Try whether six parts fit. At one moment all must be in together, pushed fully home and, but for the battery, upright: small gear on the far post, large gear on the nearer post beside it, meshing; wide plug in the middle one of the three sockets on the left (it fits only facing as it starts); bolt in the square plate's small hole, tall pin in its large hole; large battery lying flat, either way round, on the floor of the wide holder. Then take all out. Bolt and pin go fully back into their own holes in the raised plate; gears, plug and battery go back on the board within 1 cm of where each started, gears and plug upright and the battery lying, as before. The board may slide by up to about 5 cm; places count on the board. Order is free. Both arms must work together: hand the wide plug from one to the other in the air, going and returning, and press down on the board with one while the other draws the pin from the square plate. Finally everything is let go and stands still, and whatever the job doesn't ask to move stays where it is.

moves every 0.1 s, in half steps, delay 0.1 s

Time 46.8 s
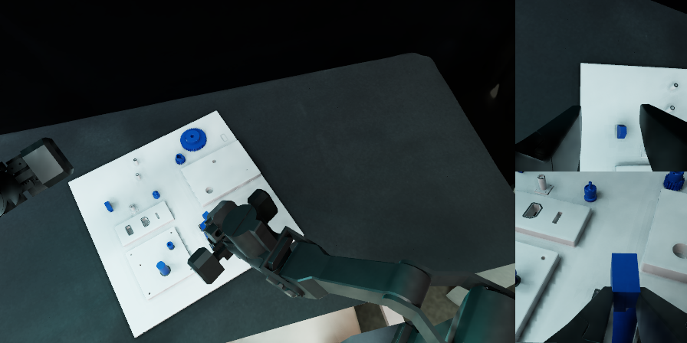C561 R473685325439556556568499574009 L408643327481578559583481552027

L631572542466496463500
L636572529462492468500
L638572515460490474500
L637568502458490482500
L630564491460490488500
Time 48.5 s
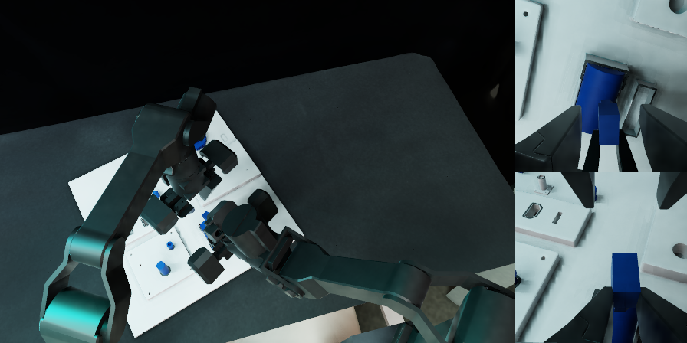C561 R473685325439556556568499574009 L469675330502600500566498575027

L506516496
L506512496
L505508497499502502500
L503508497
L503510497
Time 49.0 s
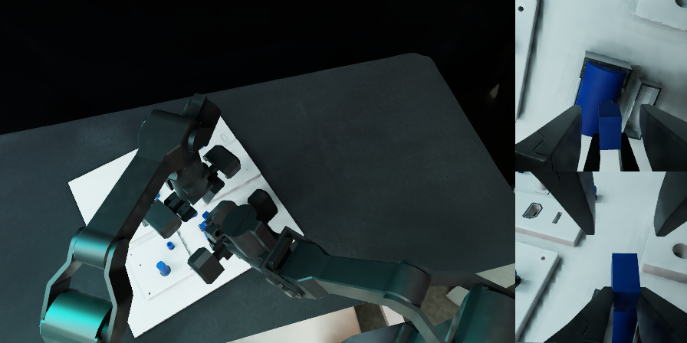C561 R473685325439556556568499574009 L470678329502600500567499574027

L505510497
L503508497
L503506497
L501506498
L501506498
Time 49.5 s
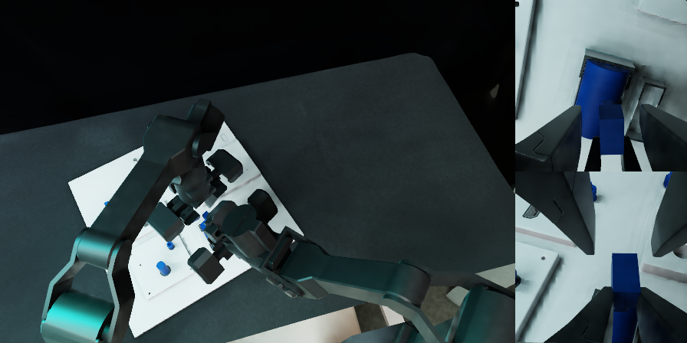C561 R473685325439556556568499574009 L471681328502600499567499574027

L501508498
L503506499
L503506499
L503508499
L501510498
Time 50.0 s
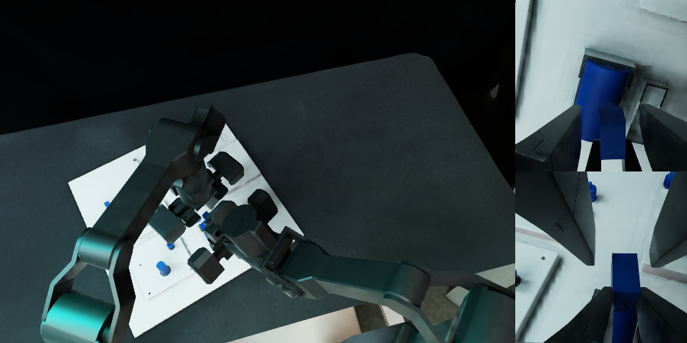C561 R473685325439556556568499574009 L471682328502600499567499574027

L501506498
L501504498
L500504500
hold
hold
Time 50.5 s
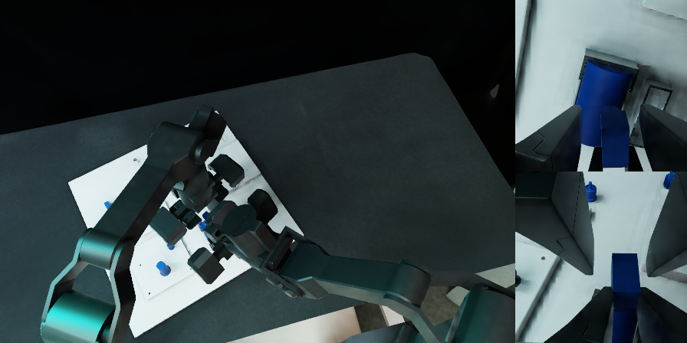C561 R473685325439556556568499574009 L471684328502600499567499574027

L500500500500500500472
L500500500500500500472
L500500500500500500487
L500500500500500500491
L500500500500500500491
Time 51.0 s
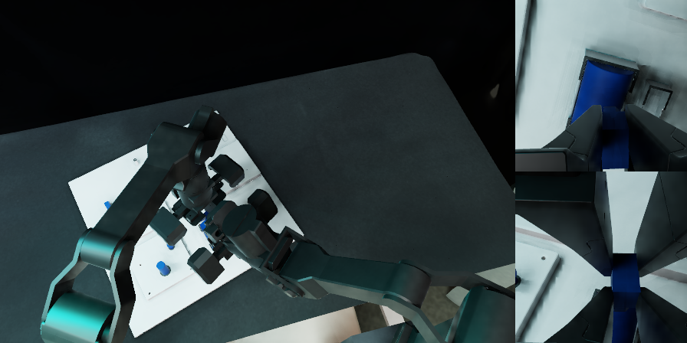C561 R473685325439556556568500574009 L471684328501600499567499574009

L500500500500500500491
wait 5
R499500502500500500522
R499500502500500500522
R500500500500500500520
hold
hold
hold
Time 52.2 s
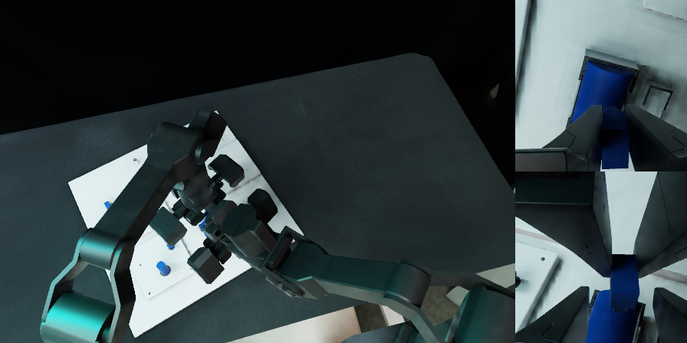C561 R473685325439556556568500574030 L471684328501600499567499574009

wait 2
R506494494
R515486486
R515488486
R515486486
R518486485
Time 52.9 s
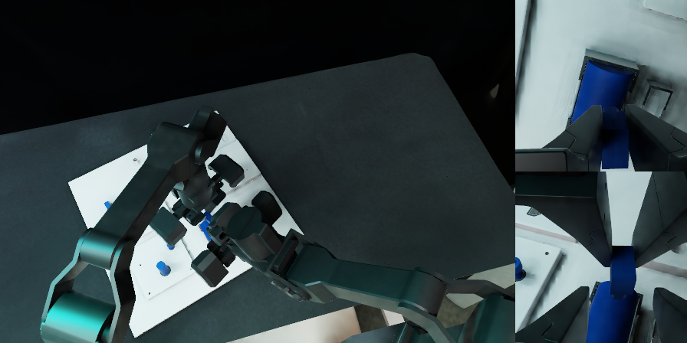C561 R475683323439556556567499574030 L471684328501600499567499574009

R517486487
R509494492
hold
hold
hold
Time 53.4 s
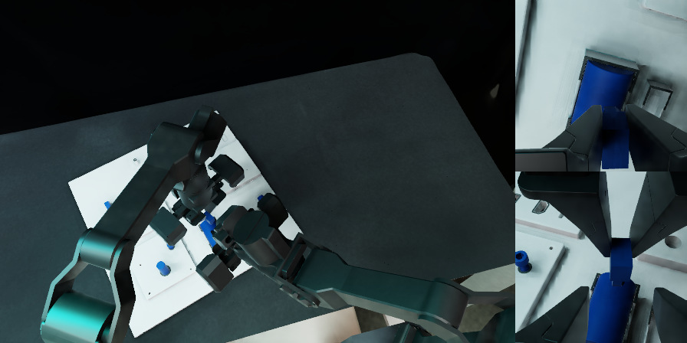C561 R477681321439556556568499574030 L471684328501600499567499574009

L493502502
L479506506499506497491
L460512512497510495491
L442520514496514492491
L430524514498518489491
L420526513498520487491
L414528511501520485491
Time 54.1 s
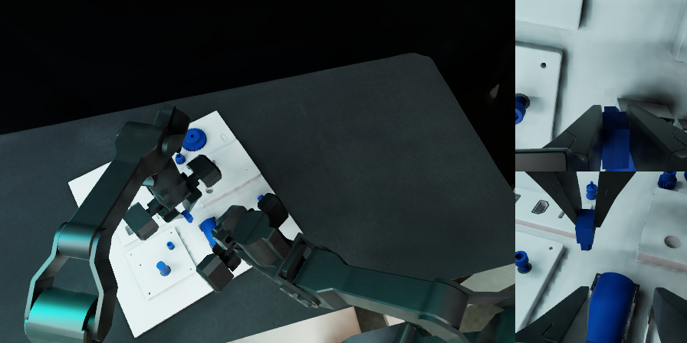C561 R477681321439556556568500574030 L458688330508600497574496567009

L417526508503520486491
L423524504504518487491
L435520499504516489491
L450516498503512491491
L471510499504508495491
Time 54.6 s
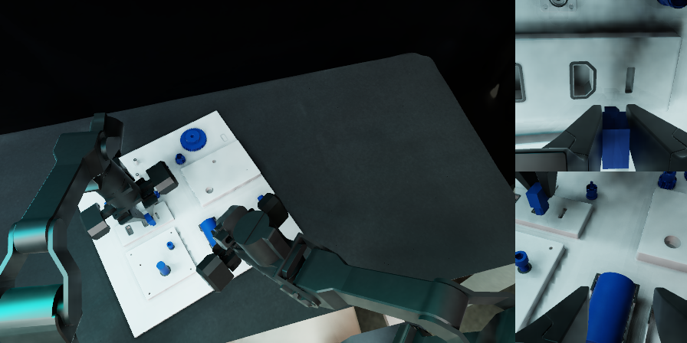C561 R478681321439556556568500574030 L439693331520598498582485555009

L489504501
hold
hold
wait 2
L496502505
L495504509499500497491
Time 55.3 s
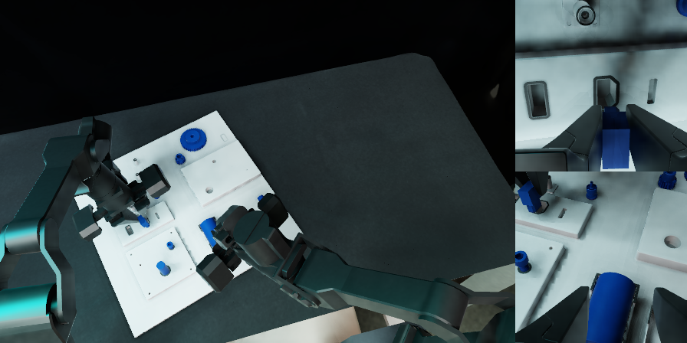C561 R478681321439556556568500574030 L437694331521598499583483552009

L495506509
L497506508
L499504504
L499504502
L499506502
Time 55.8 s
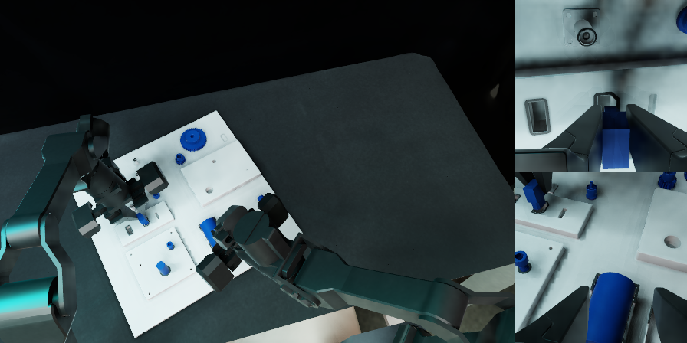C561 R478681321439556556568500574030 L436695333522597498583482553009

L499506502
L500506500
L498504499
L498504499
L496502501
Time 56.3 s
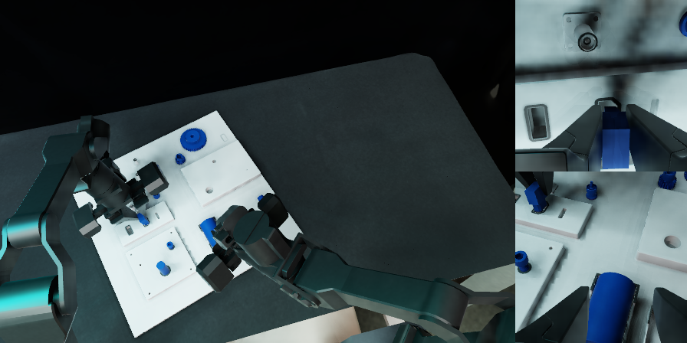C561 R478681321439556556568500574030 L435696333522597498583482553009

L496504501
L496504501
L496504501
L499502502499500508491
L502502501501500517491
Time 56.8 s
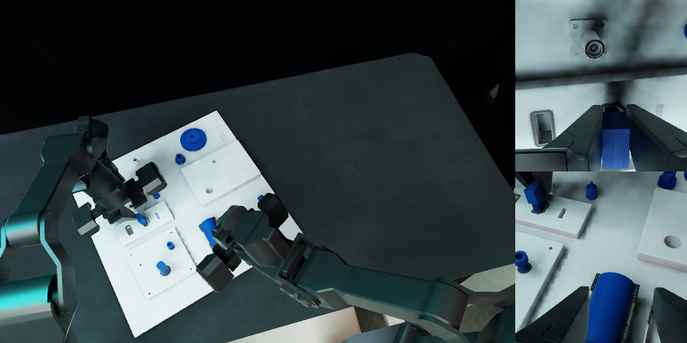C561 R478681321439556556568500574030 L435697333522598498583482553009

L503502499501500522491
L503504499502500520491
L504504499502500520491
L504502499502500520491
L505500497500500513491
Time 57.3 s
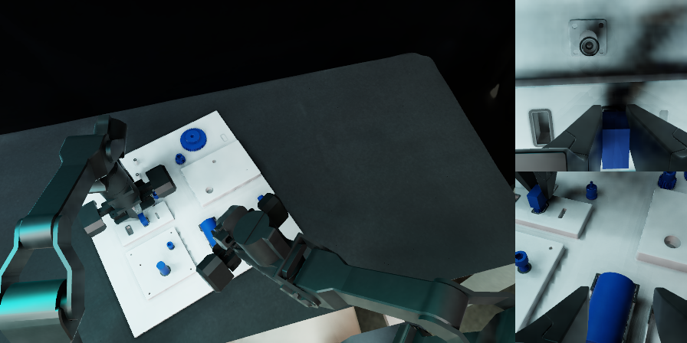C561 R478681321439556556568500574030 L436698333505600499585496552009

L501502498
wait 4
L502504501
L500508500
L500510500
L500510500
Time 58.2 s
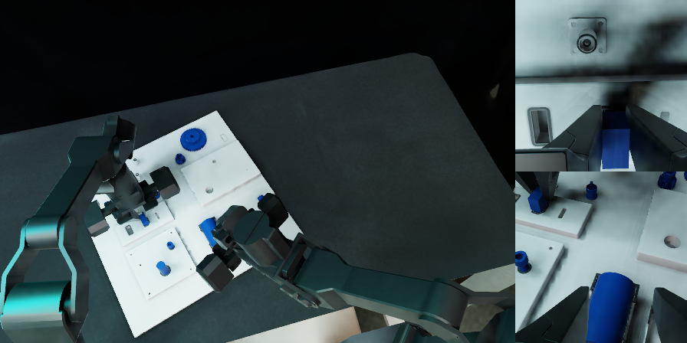C561 R478681321439556556568500574030 L436698333501600499585499552009

L500506500
hold
L503500499
L503500499
L502500501500500500514
L502500501500500500512
L502500501500500500511
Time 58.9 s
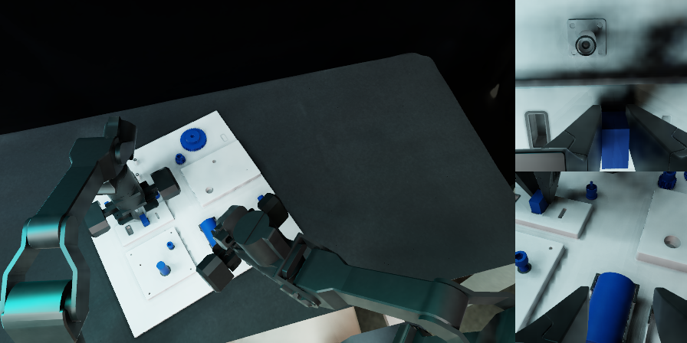C561 R478681321439556556568500574030 L436699333501600499585500552017

hold
hold
hold
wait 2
L500488500
L500476500
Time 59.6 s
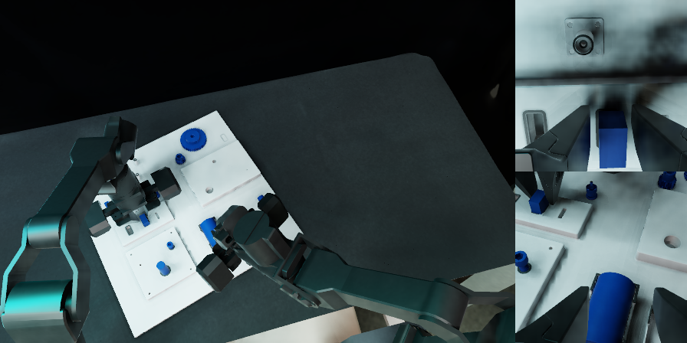C561 R478681321439556556568500574030 L436699333501600499585500552019

L500474500
L500474500500500500512
L500472500500500500512
L498468499500500500505
L500472500
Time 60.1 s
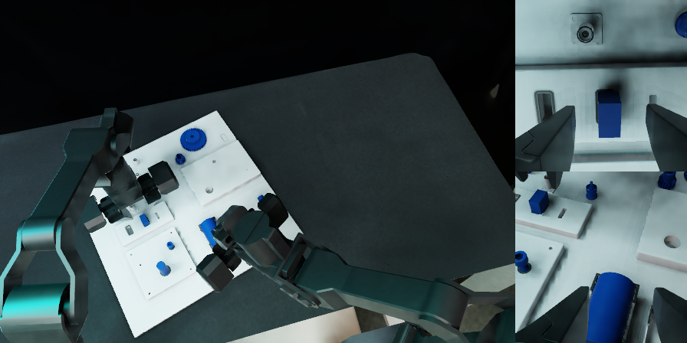C561 R478681321439556556568500574030 L436692333501600499585500552032

L499484502
L499494502
hold
hold
hold
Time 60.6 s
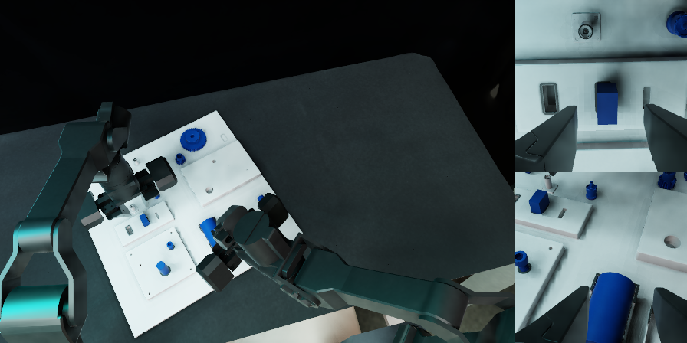C561 R478681321439556556568500574030 L436689333501600499585500552031

L503504509504504499500
L514510539515518501500
L525514576528536503500
L540514606538550506500
L550510620546556509500
L555506618547558512500
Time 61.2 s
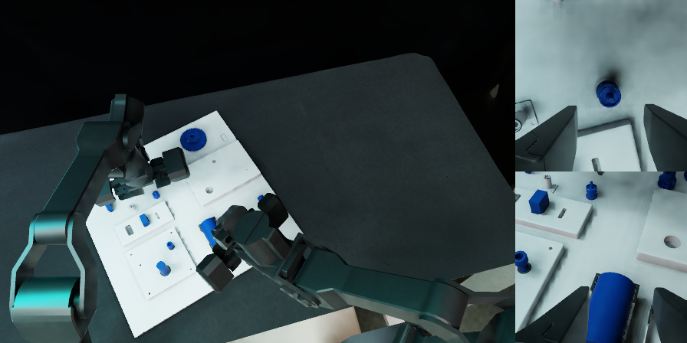C561 R478681321439556556568500574030 L442692349502598519596493527031

L555498605544552513500
L548494584536540512500
L531494553523524508500
L512496521509510503500
L501498504
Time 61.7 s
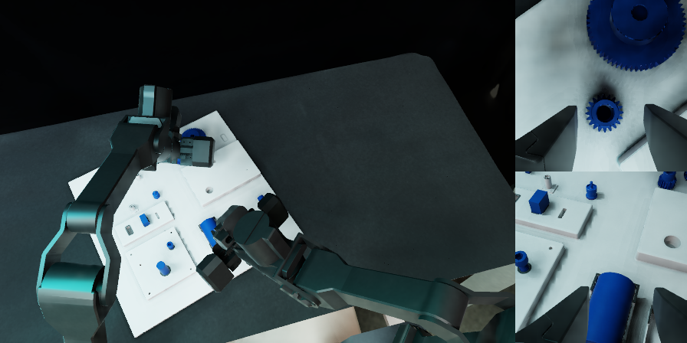C561 R478681321439556556568500574030 L453693368506589546600499491031

hold
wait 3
L497508501
L497520501
L496524499
L496522499
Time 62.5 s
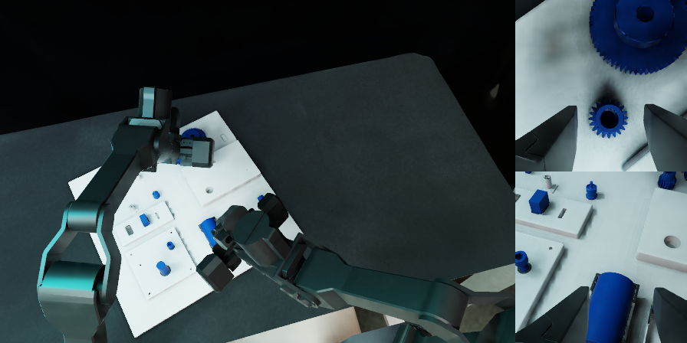C561 R478681321439556556568500574030 L452695369505589546600499491031

L498516499
L500512500
L500508500
L500506500
L500504500
